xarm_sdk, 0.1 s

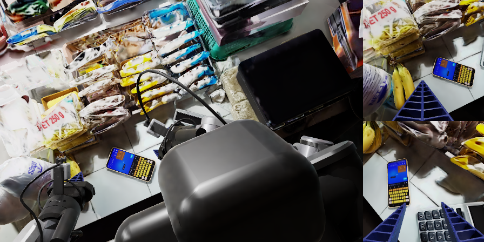R 258 36 110, 33 48 -81, 66 -73 -15, 66. L 253 290 180, 56 -23 -79, -37 -93 0, 0. Camera 110 23 1158, 17 -7 -98, -40 -92 0
right.set_servo_cartesian([258.5, 35.9, 110.4, -169.3, -34.1, 36.2])
right.set_gripper_position(542)
left.set_servo_cartesian([253.0, 290.1, 180.4, 179.7, -37.6, -21.8])
left.set_gripper_position(0)

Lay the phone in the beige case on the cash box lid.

right.set_servo_cartesian([246.5, 99.8, 80.3, -174.1, -40.3, 46.6])
right.set_gripper_position(697)
left.set_servo_cartesian([253.1, 290.2, 180.3, 179.7, -37.7, -21.8])
